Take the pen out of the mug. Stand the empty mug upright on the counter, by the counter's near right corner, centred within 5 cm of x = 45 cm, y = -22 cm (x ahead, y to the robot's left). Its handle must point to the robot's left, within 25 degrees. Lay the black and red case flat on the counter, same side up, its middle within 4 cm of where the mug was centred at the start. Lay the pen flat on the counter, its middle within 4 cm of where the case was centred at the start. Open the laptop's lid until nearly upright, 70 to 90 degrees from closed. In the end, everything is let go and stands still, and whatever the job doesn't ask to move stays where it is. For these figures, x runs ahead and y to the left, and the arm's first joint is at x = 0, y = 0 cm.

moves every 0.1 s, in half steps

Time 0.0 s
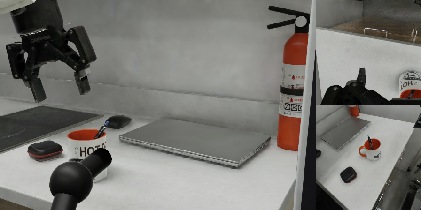C513 R463539408524597502410522537083e397459298

R504506522502510502500
R509512545504520504500
R515520571505530508500
R520526592505538510500
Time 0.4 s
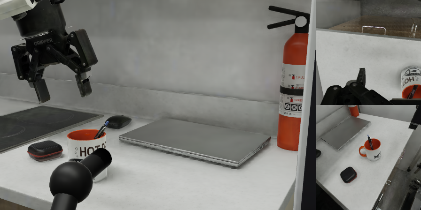C513 R464541412524597502413520545083e399457302

R522524592505536512500
R523526600505538512500
R523526604505542514500
R519522596505538512500
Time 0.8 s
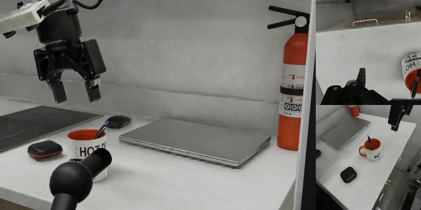C513 R466545424520598502422515560083e404451316

R519522600505540514460
R521524604507540515460
R519522596507538513460
R520522594507536513468
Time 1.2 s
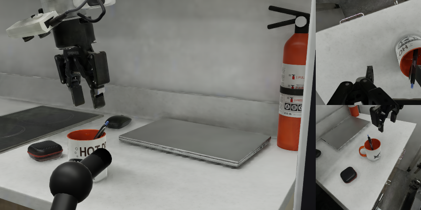C513 R469548436515599502433509574059e412448329

R518520587505534512477
R516516581505532510486
R515514573505528510495
R510510557505520508500
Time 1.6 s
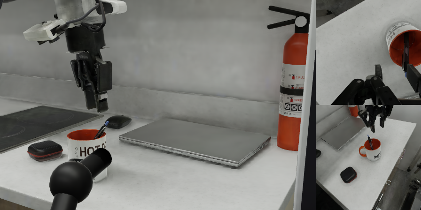C513 R471551445512599502444505583040e418447338

R509508547504518506500
R507504541504516506500
R505502536504514504500
R506502534504512504500
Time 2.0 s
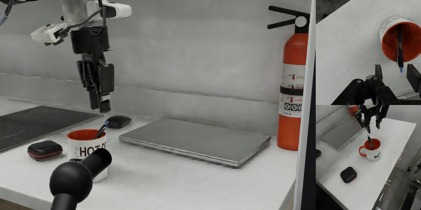C513 R472552449510599503449503586040e421448343

R506502532504512504500
R508504533504512504500
R508504533504512504500
R506502526502510504500
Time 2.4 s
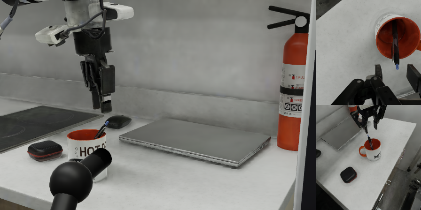C513 R472553452509600504453501588040e423448345

R505500520502508504500
R503498516502506502500
R503498512
R501496512
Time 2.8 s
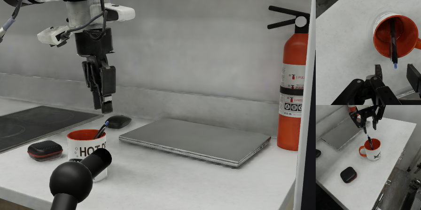C513 R472553453509600504454501589040e424448346

R501496510
R501498510
R502500506
hold
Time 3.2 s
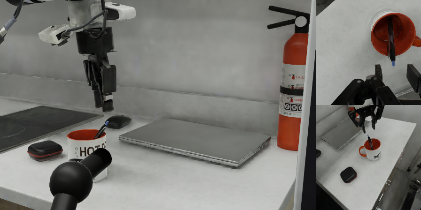C513 R473553454509600504455500589040e424448346

hold
hold
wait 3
R492522501498498500500
R484544503
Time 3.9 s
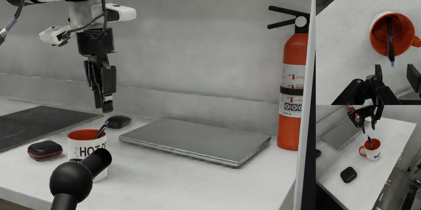C513 R472554455508600504455500589040e425449347

R484562503
R490574501
R498564498
R502550496
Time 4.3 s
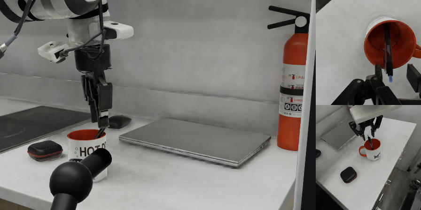C513 R470563456506600504455499589040e427449351

R506532494
R506522494500496494500
R507512492500496494460
R507508492500496494460
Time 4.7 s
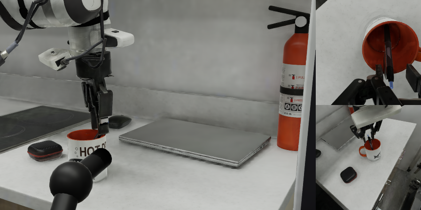C513 R470566456505600504455499589033e428450352

R507506492500496494462
R507506492500496494472
R507506490500496494480
R507506490500496494487
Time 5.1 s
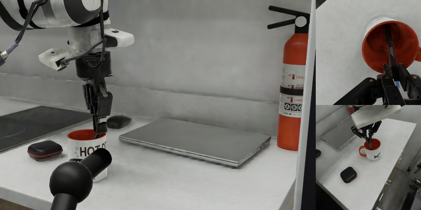C513 R470566456505600504455499589013e428450352

R507506490498496494487
R505506490498498496487
R503504490
R501504490
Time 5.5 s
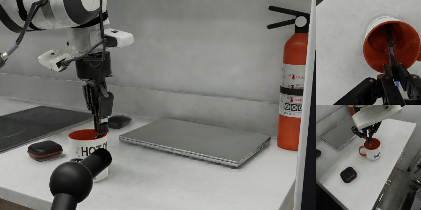C513 R470566456507600504454499589013e428450352

R501504492
R501504492
R508474499
R518444503
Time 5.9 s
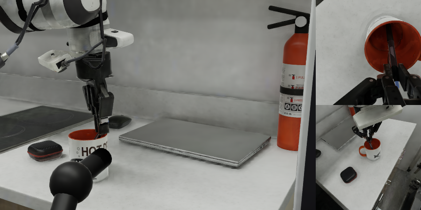C513 R471566456508600504454500589013e428450351

R529398510496500506490
R535358518495500510490
R534330524495500518490
R528322524494500524490
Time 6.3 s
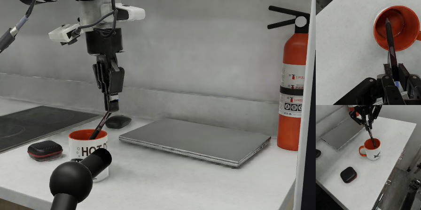C513 R477550455507600500457503590013e427449349

R516372499494512534490
R508428474495522538490
R499482452497530542490
R494512439497532542490
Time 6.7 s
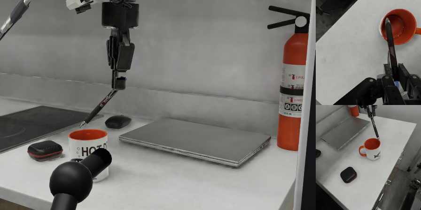C513 R481541449492600496469501595013e429449348

R491522433497536542490
R487524431499538542490
R483524431499540542490
R483522431499542540490
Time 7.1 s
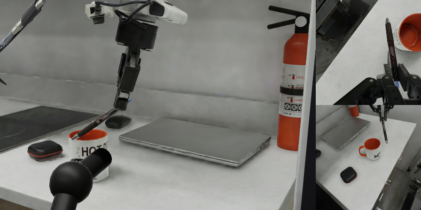C513 R483549436474596496488501599013e431449347

R481504457502530530490
R480516473504524530490
R477528482504520534490
R477532490504516534490
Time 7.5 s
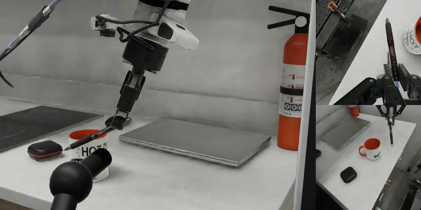C513 R482556427461592498501503600013e433449347

R484550501505510536490
R489562513507504539490
R490572523509502541490
R494550528510500533490
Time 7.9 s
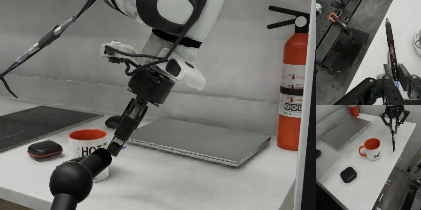C513 R480568424448586499505505600013e439451351

R498552532512500533490
R503546538514498533490
R505544540514500533490
R507540541514500531490
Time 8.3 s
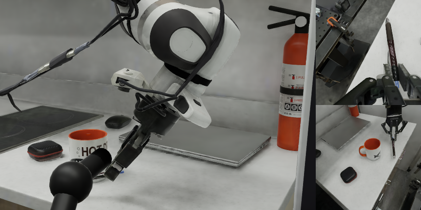C513 R478579423438579499505505600013e448455357

R509520541512500525490
R509512541513498519490
R509502543513498515490
R507498543513500513490
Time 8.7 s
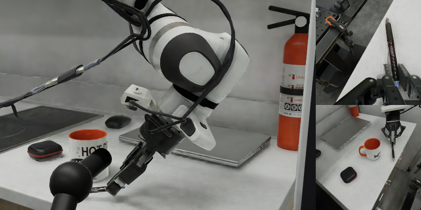C513 R479585423434575499504505600013e453459361

R505496540513500511490
R505496538513500511490
R507494539513500509490
R509496541513502509490
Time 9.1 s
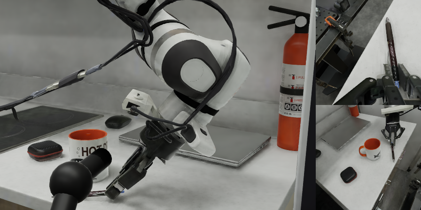C513 R478587423433574499504505600013e455460362

R509500541512502507490
R509502541512502507490
R509500541512502507490
R509498541512502507490
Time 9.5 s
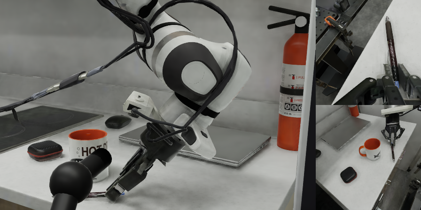C513 R478588423432574499504506600013e456461362

R509496541514502507490
R509494541514502505490
R509494541514502505490
R508494535510500505490
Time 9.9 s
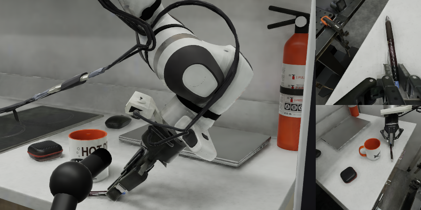C513 R479588426431573501505502600013e457462363

R506492525508500503490
R503492514
R500492504
R498492498
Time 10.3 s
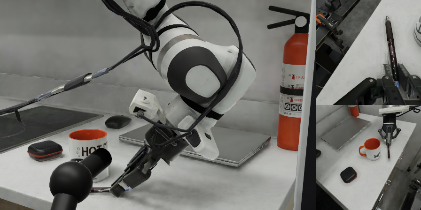C513 R480588429431572504505499600013e458463364

R496494494
R494494494
R494494494
R496496496
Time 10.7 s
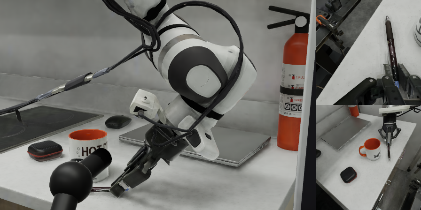C513 R480588429431572504505500600013e458463364

R496496496
R498496496
R498496496
R498496498
R498496498
R498498498
R498498496
R498500496
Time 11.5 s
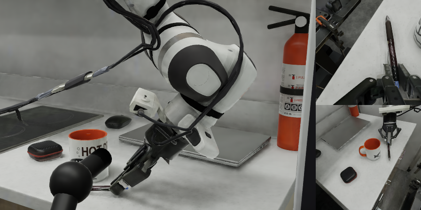C513 R480587429431572504504499600013e458463364

R498502496
R498502496
hold
hold
